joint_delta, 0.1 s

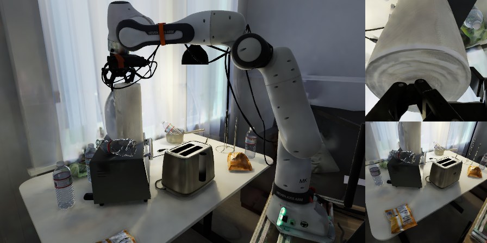R joints 14 20 6 -69 -21 104 53, 714 158 464, 36 -20 -91, 49 87 0, 55. Camera -53 797 567, 53 -80 -26, -83 -55 0

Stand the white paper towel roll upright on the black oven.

R499503501510504494496499
